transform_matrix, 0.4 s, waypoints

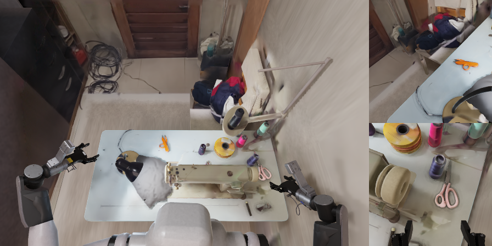R 261 -439 233, 54 17 -83, 35 -94 3, 70. L 408 464 250, 63 -50 -59, -71 -68 -18, 70. Camera 38 15 1215, 48 -1 -88, 0 -100 1
right matrix: 0.767 0.353 0.535 0.261 0.309 -0.935 0.173 -0.439 0.562 0.033 -0.827 0.233; gripper: 0.070
left matrix: 0.312 -0.709 0.633 0.408 -0.534 -0.682 -0.500 0.464 0.786 -0.182 -0.591 0.250; gripper: 0.070

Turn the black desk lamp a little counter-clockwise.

left matrix: -0.122 -0.894 0.431 0.437 -0.832 -0.145 -0.536 0.377 0.542 -0.424 -0.726 0.267
